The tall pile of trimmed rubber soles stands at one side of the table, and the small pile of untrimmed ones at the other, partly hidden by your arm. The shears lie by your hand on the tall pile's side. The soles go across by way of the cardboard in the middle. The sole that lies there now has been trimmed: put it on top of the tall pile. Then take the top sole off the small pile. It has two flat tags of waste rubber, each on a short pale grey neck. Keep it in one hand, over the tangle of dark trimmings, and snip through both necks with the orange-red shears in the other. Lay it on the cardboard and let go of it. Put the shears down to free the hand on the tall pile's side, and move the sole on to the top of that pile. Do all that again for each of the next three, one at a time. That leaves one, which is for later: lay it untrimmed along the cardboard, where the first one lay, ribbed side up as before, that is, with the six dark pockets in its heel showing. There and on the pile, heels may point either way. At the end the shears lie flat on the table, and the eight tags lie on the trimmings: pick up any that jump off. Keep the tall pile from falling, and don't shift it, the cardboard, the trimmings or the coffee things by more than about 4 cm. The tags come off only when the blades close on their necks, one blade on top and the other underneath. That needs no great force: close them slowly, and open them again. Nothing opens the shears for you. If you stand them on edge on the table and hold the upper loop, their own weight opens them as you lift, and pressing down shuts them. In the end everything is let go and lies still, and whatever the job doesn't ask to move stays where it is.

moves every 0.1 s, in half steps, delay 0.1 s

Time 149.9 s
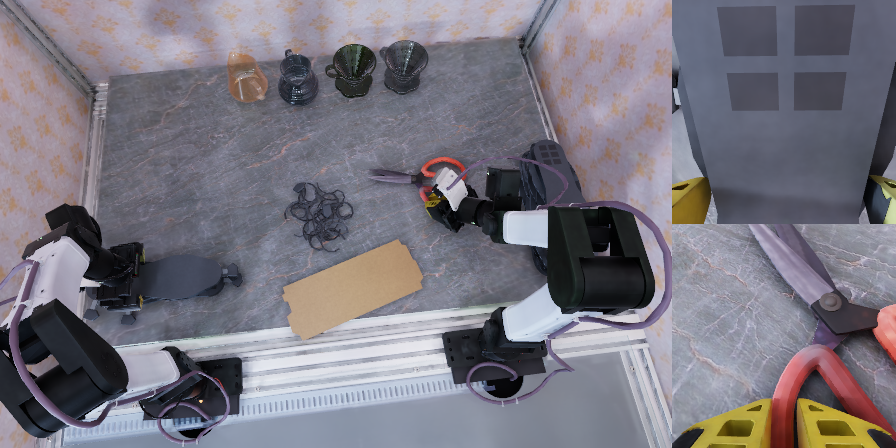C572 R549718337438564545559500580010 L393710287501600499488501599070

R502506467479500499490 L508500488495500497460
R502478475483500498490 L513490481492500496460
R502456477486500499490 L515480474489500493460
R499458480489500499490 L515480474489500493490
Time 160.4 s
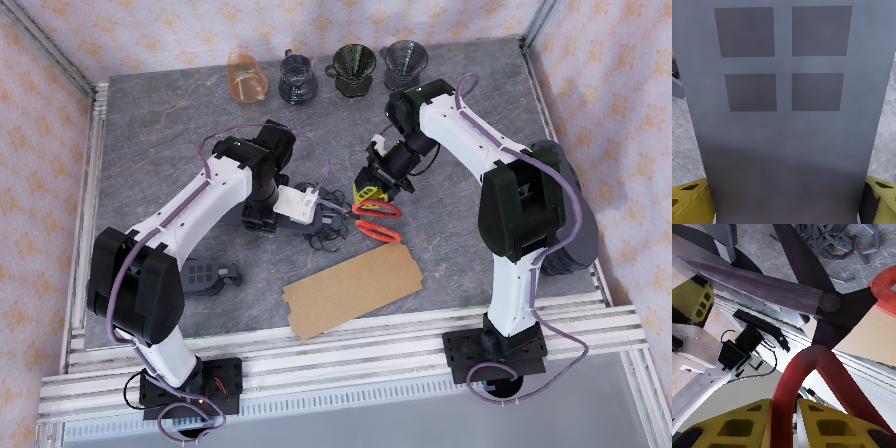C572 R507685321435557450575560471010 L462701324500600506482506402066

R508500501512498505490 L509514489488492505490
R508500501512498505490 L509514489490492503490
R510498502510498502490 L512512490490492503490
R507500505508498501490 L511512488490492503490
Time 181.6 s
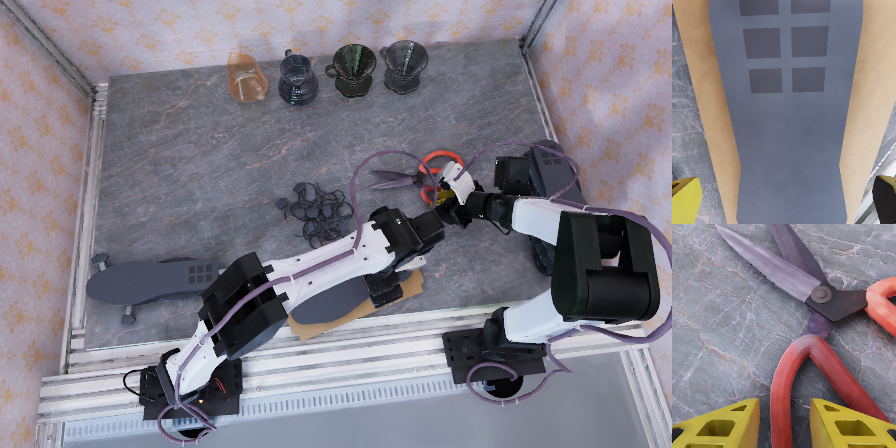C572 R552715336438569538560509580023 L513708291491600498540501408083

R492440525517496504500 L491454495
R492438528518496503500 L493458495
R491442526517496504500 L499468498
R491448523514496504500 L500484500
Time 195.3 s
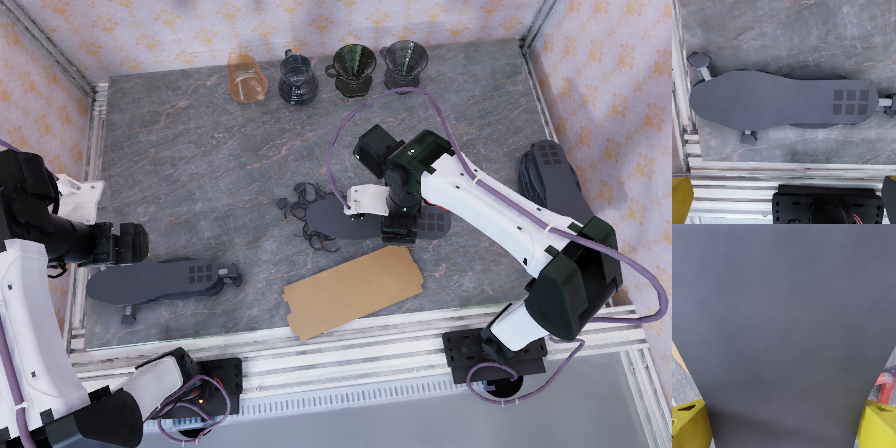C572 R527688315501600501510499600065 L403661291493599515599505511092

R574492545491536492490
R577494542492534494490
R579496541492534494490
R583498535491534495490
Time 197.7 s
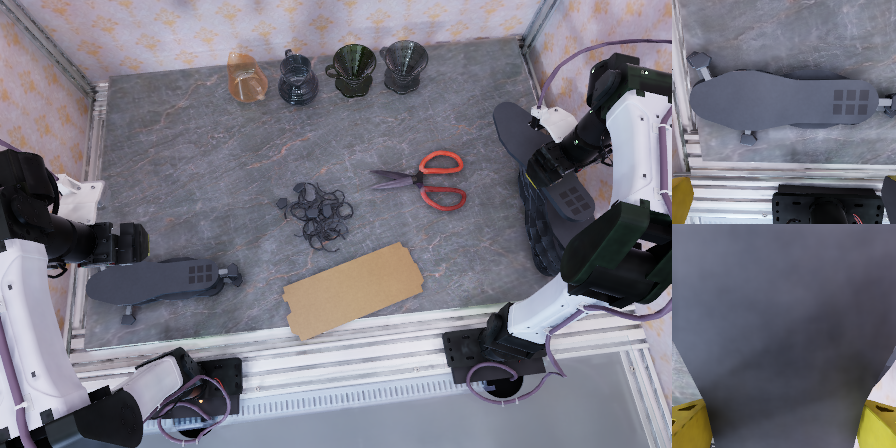C572 R602679334502600500591499542065 L403661291493599515599505511092

R575522477493540501490
R560520481493534501490
R550524476496532501490
R541530471497530500490
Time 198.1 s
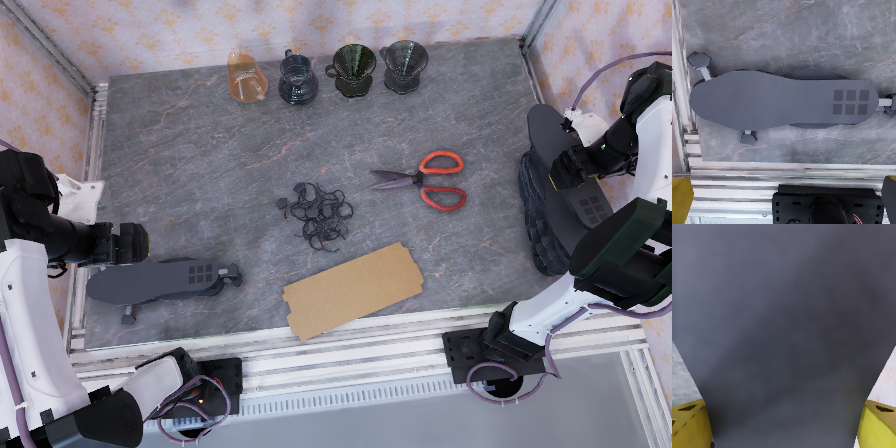C572 R612680331501600499597499525065 L403661291493599515599505511092

R527540457496528501490
R514548442496526501490
R502544449499518498490
R499536462503514497490
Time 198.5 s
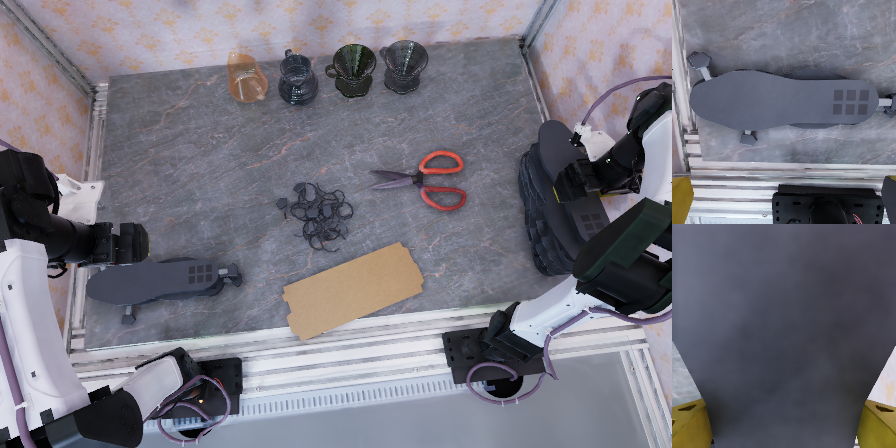C572 R614685323499600494599502513065 L403661291493599515599505511092

R503532479503510497490
R506534485502508499490
R506526492500506500490
R506520495
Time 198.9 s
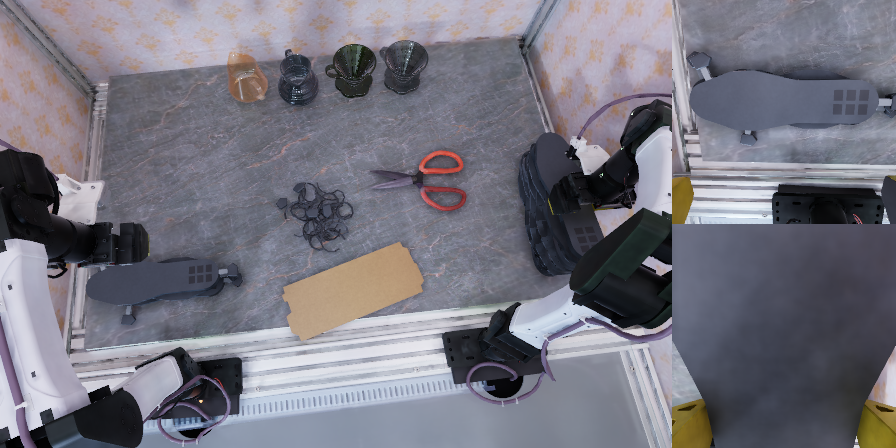C572 R613689319499600494599502510065 L403661291493599515599505511092

R507514496502506499490
R507512496
R506512495
R506512495
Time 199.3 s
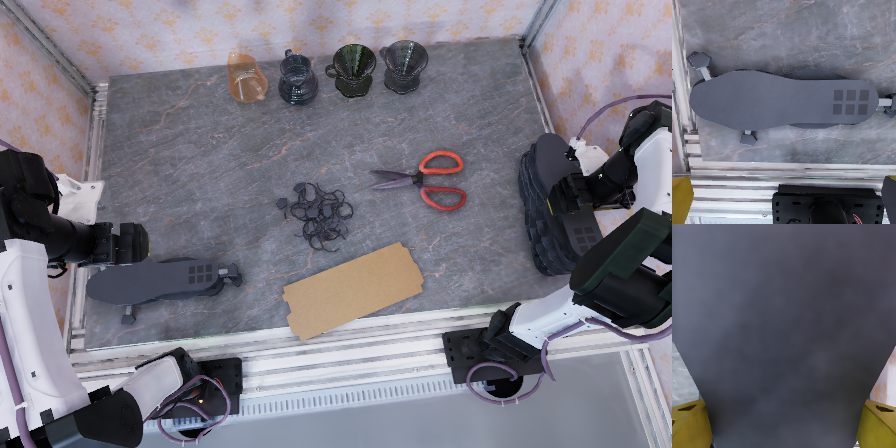C572 R613689320499600494599502510065 L403661291493599515599505511092

R506512495500504500517
R503508497502502499517
R502502499502500499515
hold
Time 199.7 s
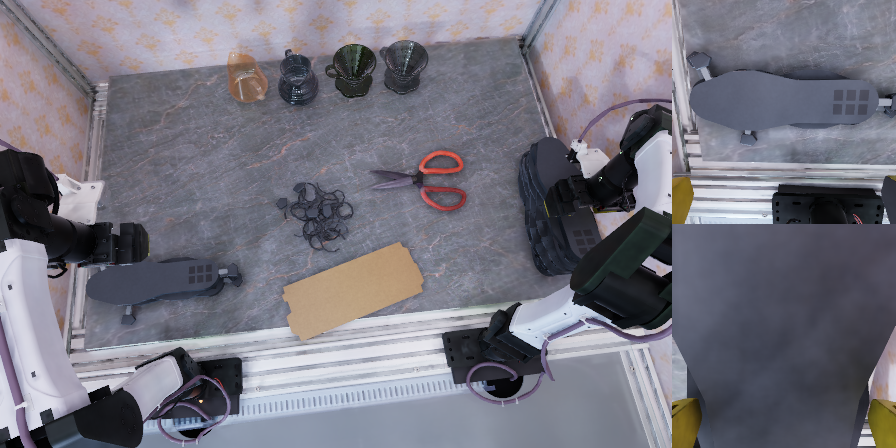C572 R614691319499600495600502508080 L403661291493599515599505511092

hold
hold
R491494486493500504500
R484484472488500507500
R485460473488500507500
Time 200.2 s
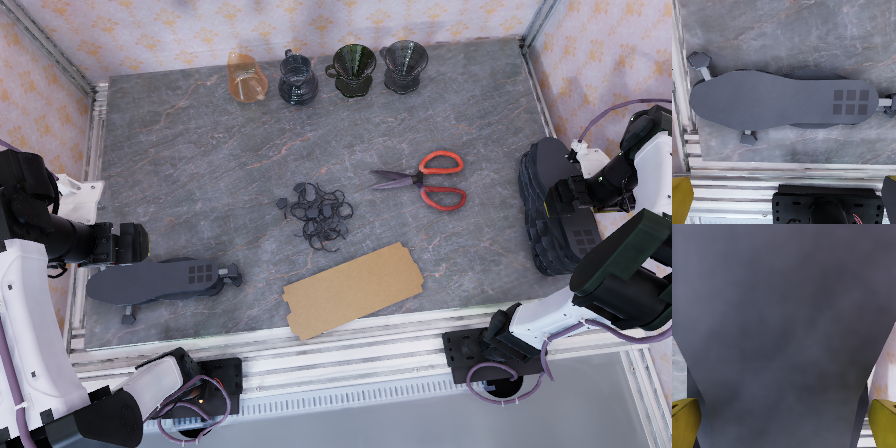C572 R614691319499600495600501508080 L403661291493599515599505511092

R486436477490500506500
R499418498497500500500
R505416509503500497500
R500442500
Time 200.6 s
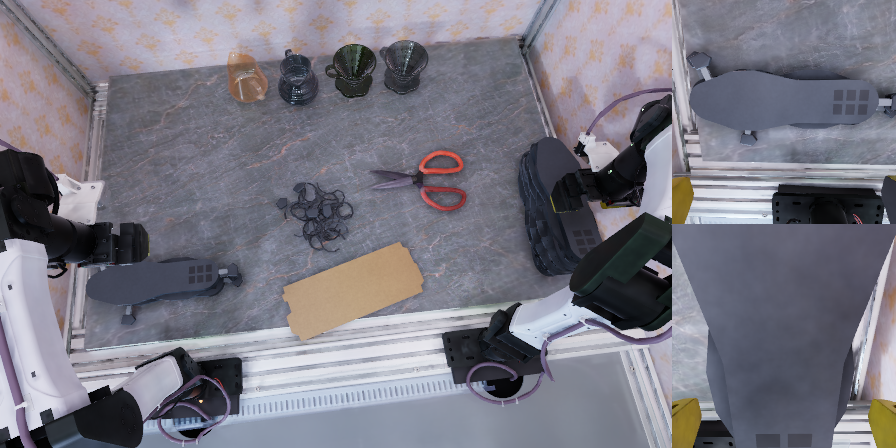C572 R615683320500600496600501508080 L403661291493599515599505511092

R494470490494500502500
R490490482491500505500
R492492484491500505500
R493492488493500504500
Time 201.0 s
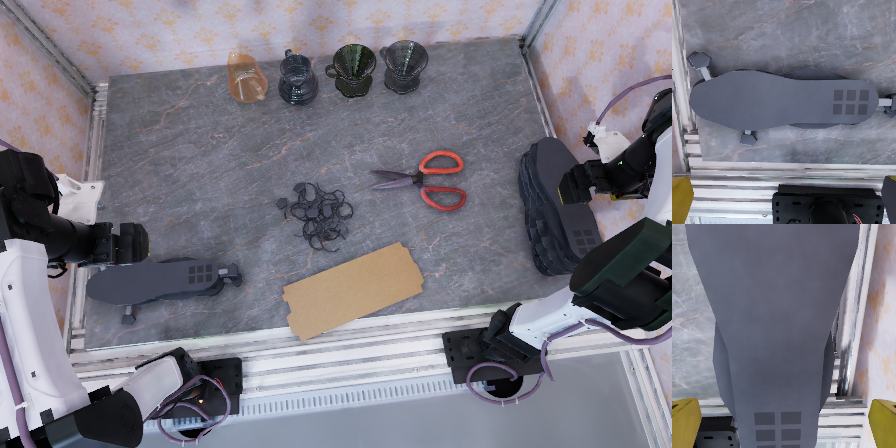C572 R615678321501600498600499508080 L403661291493599515599505511092

R493492488493500504500
R496494493
R499496496
hold
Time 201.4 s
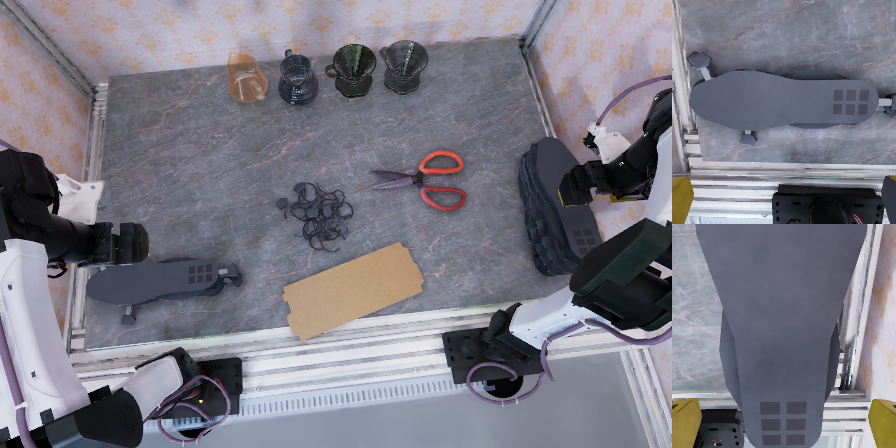C572 R614677319500600496600501508080 L403661291493599515599505511092

hold
R501504502
R501504502
R503504503
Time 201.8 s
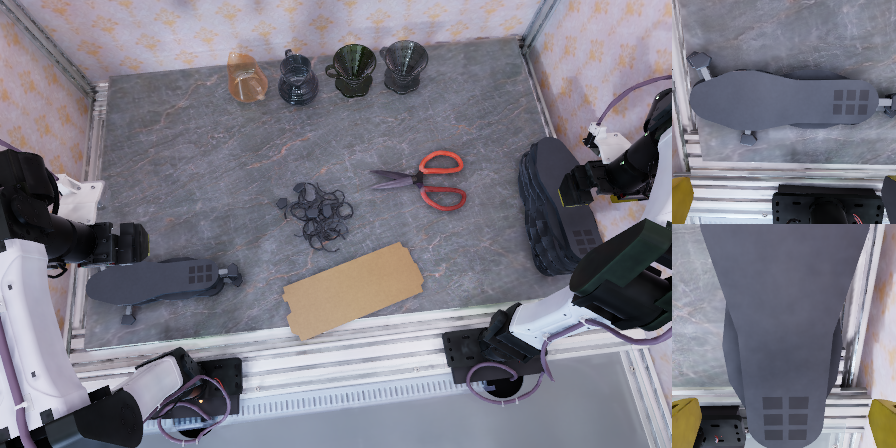C572 R614676319499600495600501508080 L403661291493599515599505511092

R501506502
R501504502
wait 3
R486504517511494504500 L499508506501510502500
R470504533523490509500 L501514510503520500500
R448506538532482513500 L502528509500536500500
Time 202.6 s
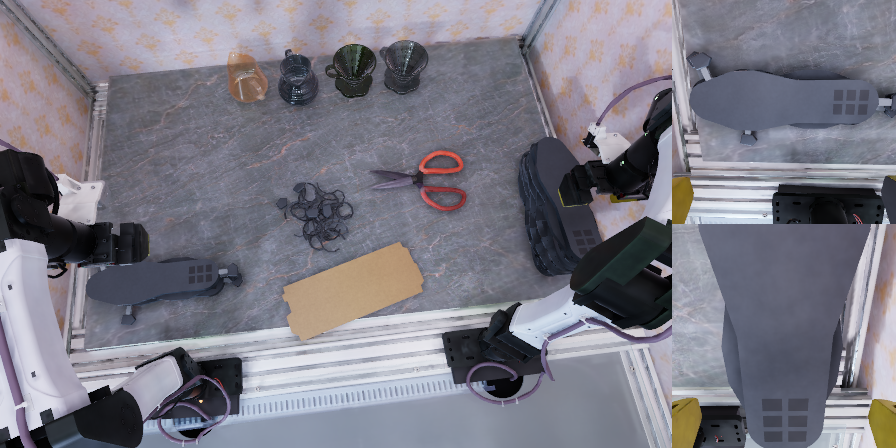C572 R614677319498600495600502508080 L402661291493599515599505510092

R433506538537476516500 L504540505497546500500
R423498538543468514500 L505546503497554500500
R421492540546466514500 L506546508499558498500
R421494543547464513500 L508544509499560498500
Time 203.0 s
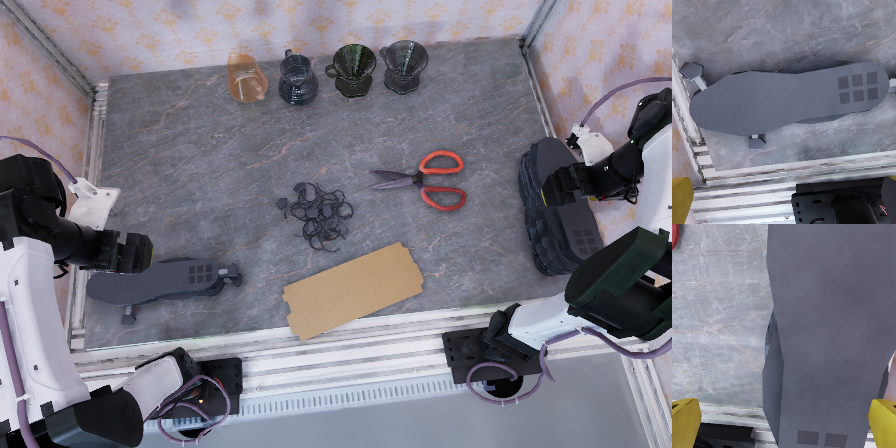C572 R605679321490599505598509516080 L402666290495599512599506491092

R422496544547464513500 L509544511500562497500
R423496548550464513500 L511544509500562497500
R424494553551464512500 L509548508499562496500
R425496557554464512460 L509548508499562496500
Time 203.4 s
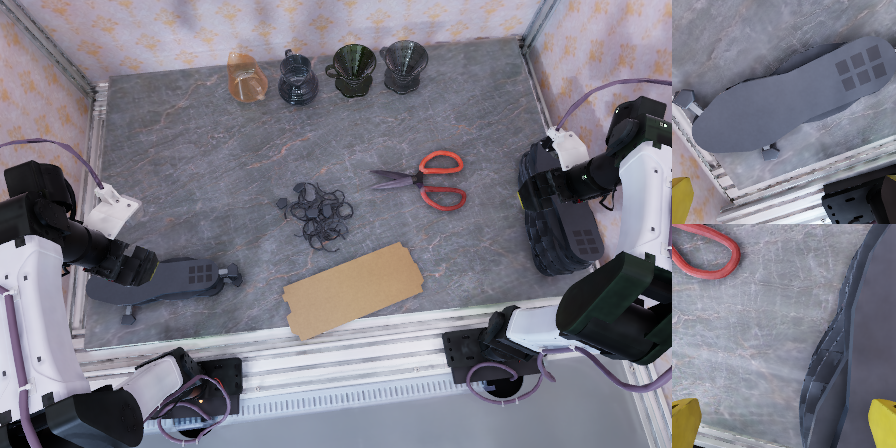C572 R594681324481597517594513531080 L403672290497599510593507464092

R425502557554464512460 L508550509497562497500
R423512554553464513465 L509550508497562497500
R421518553553464513486 L511550509497562497500
R422522550554464515493 L514550507499562498500
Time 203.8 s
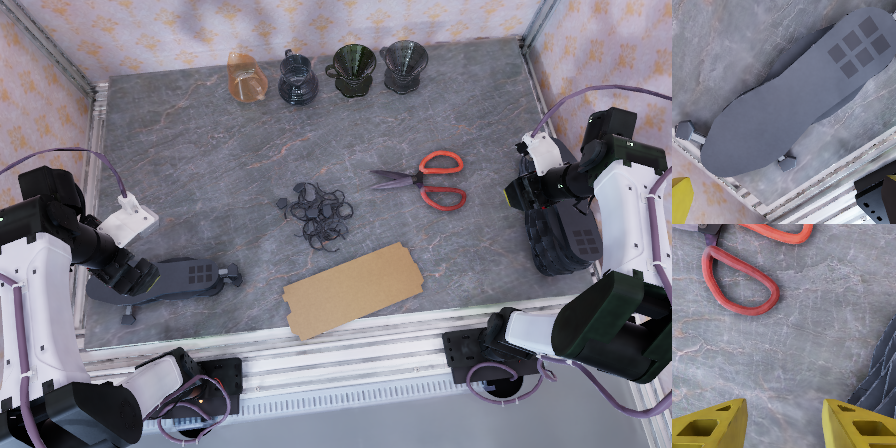C572 R583685328472592528588513545032 L403678291498600507580506440092

R422522550556464514500 L515552506497564500500
R422520547556464514500 L514552504497564500500
R420516548556464514500 L514550504496564501500
R419516547554464515500 L513550503496564501500
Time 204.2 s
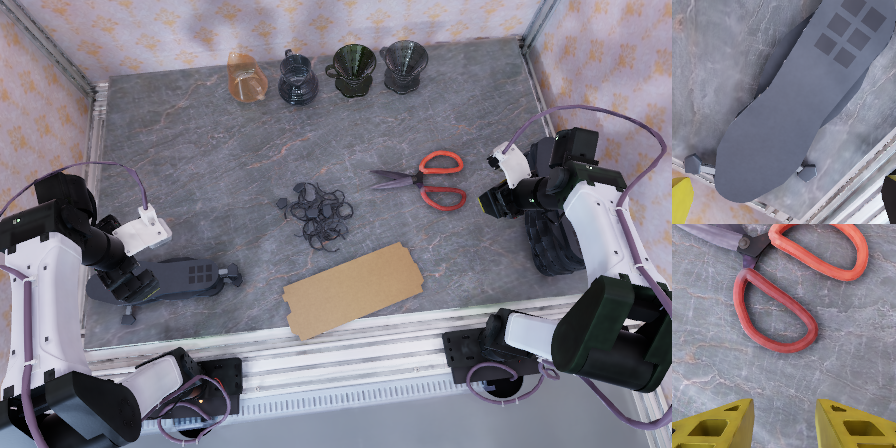C572 R572694329461585535580513558028 L403685291499600506561505421092

R422514544554466515500 L513550500493562501500
R442500540547472513500 L510540499496548501500
R449500535541476512500 L510536497496544501500
R453502531537478510500 L509532495496540501500
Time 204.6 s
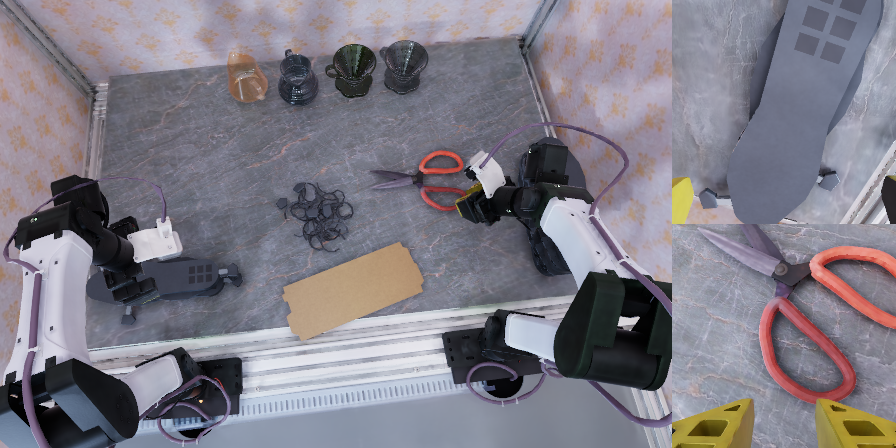C572 R563700332451577541572509569028 L404690291500600504540504409092

R450512521532478510500 L509532492493536501500
R453510516526480509500 L509530492493532501500
R464498519525484508500 L509528492493526501500
R469494518523484509500 L509526492494522499500
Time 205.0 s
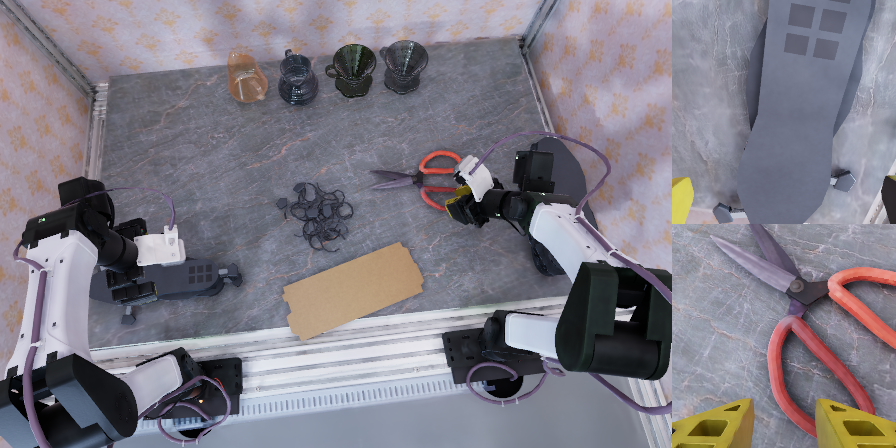C572 R558704333447574542567507574028 L405693292499600503527503404092

R470496514523486509500 L508524491494520499500
R470500507520486509500 L509524489493520498500
R468502506518486509500 L509524489493520498500
R468498508518486509500 L511524488493518498500
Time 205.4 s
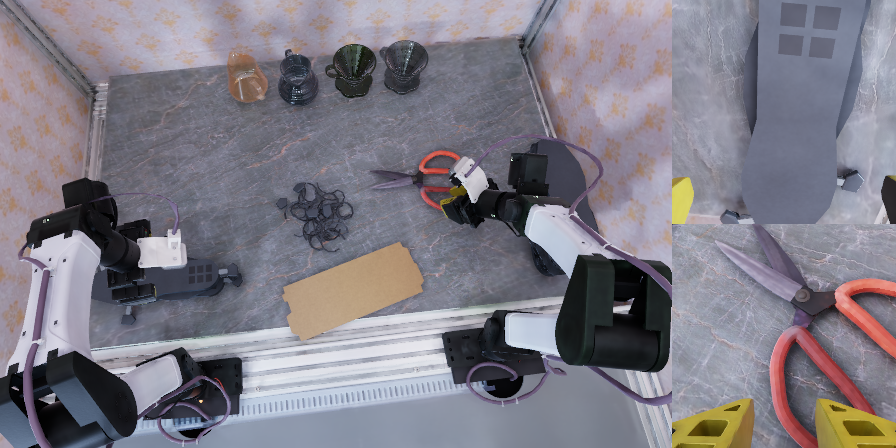C572 R556706333444571543565505576028 L405694292499600503520503402092

R471498509518486509500 L511524488492518499500
R474496506518488509500 L511520488494516499500
R478492505516490507500 L509518489494512499500
R481488505516490507500 L508516488494510499500
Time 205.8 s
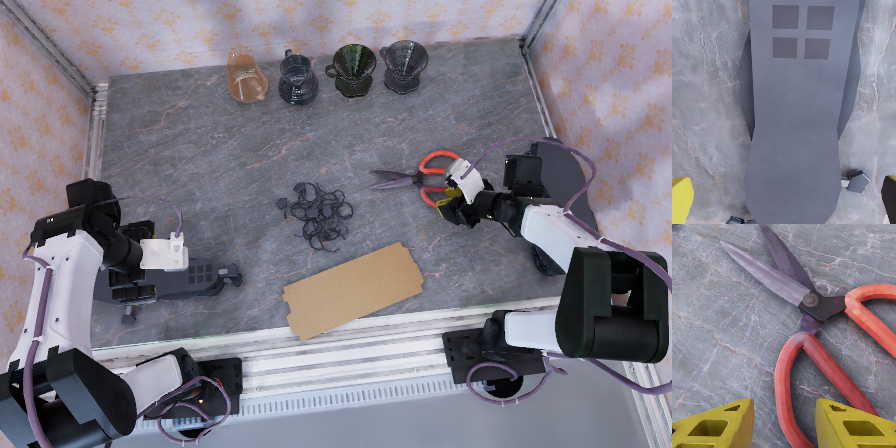C572 R554708334443570542563505577028 L405695292499600502515503401092

R481488505515490506500 L508514488494508499500
R481488505515490506500 L508514488493508498500
R483488504515492506500 L508512491496506498500
R485490504512492505500 L503508495
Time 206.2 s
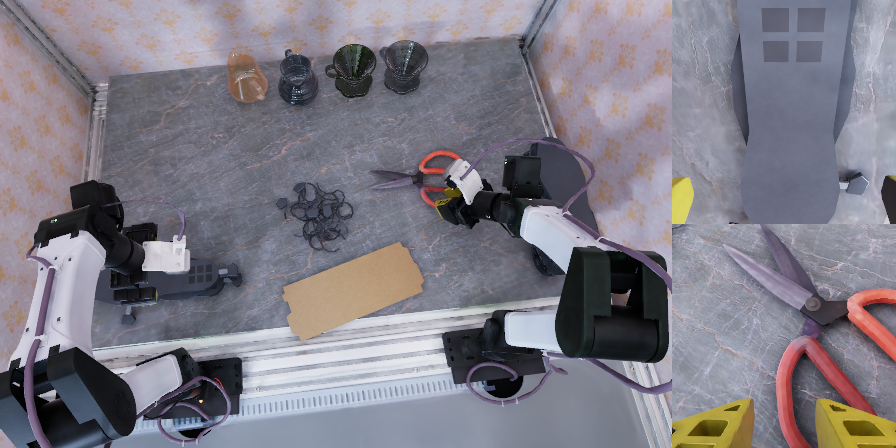C572 R553707334441569543562505578028 L406696291499600501513501401092

R491488508511494504500 L502506496
R495488509510496502500 L502502499
R497492505507498499500
hold
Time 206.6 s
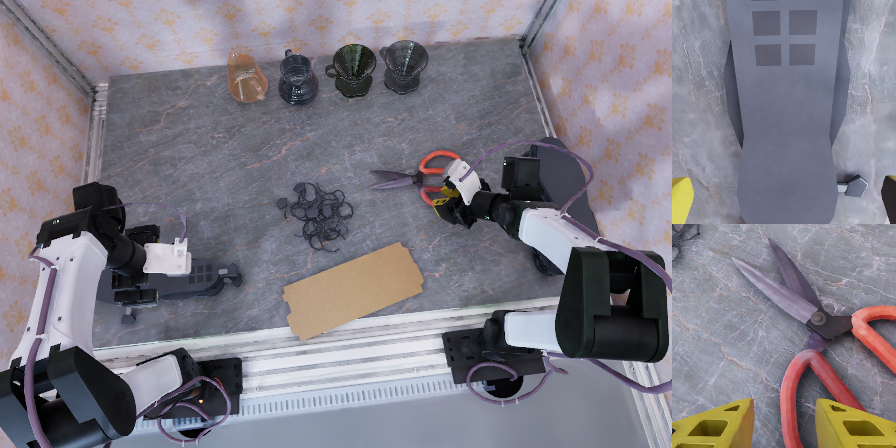C572 R552706334439565544560503580028 L406697290499600500511500401092

hold
hold
hold
hold
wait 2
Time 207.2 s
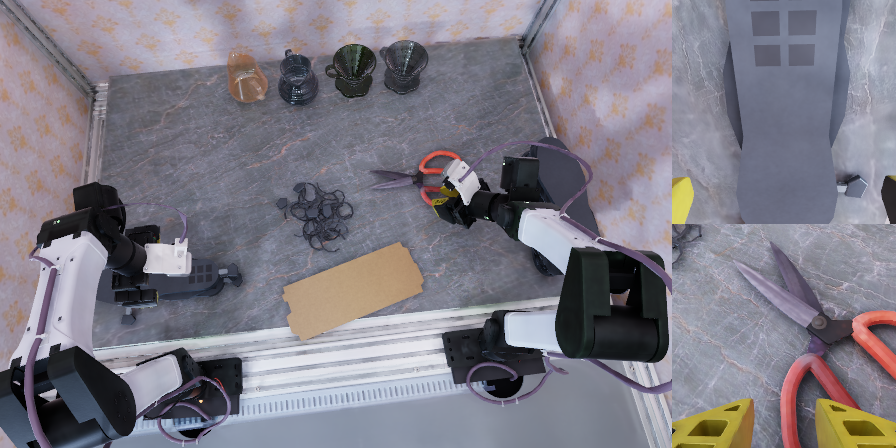C572 R551706334438565544560502580028 L406697290499600500511500401092

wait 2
R503502500
R503504500
R500510516507502499500 L496514514506498501500
R496518532516502497500 L492528528511500504500
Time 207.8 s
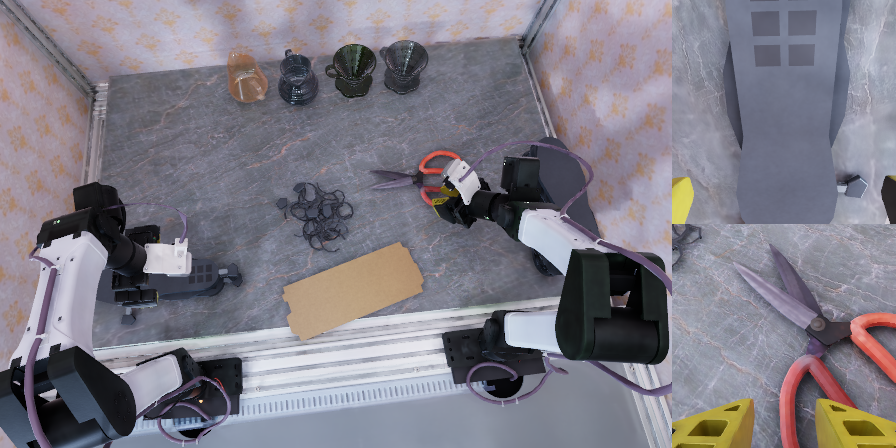C572 R551706335438565545560501580028 L406697290499600500511500401092

R492538528512500498500 L492548522508500504500
R491558518503500500500 L496558514504500502500
R496560508496502501500 L498554507
R498552504 L498546507503498500500
